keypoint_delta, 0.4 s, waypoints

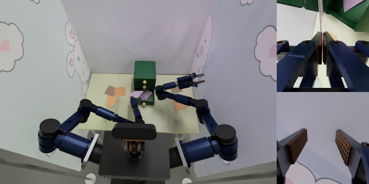R 457 939 694, 96 -27 9, 28 84 -46, 46. L -67 1122 637, -19 51 84, 26 85 -46, 1. Camera 1282, -1 85 52, 100 1 0

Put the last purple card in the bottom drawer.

R500500500501504498499496502 L515507548550509496564518496
